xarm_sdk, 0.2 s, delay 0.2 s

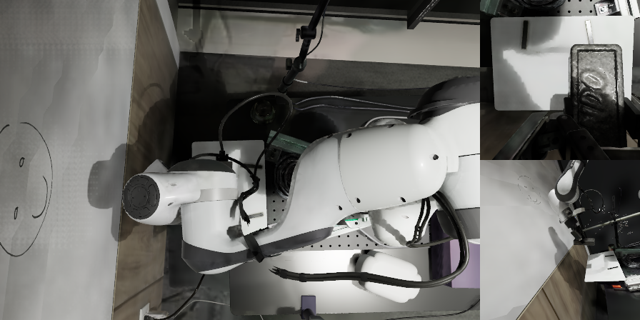R 381 48 264, -24 -1 -97, -3 100 0, 50. Camera 307 88 1312, 0 -13 -99, -100 -2 0
arm.set_servo_cartesian([381.0, 48.3, 263.7, -179.9, -13.7, -178.1])
arm.set_gripper_position(479)

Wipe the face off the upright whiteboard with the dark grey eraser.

arm.set_servo_cartesian([387.2, 79.5, 415.3, -179.3, 2.4, -178.8])
arm.set_gripper_position(93)
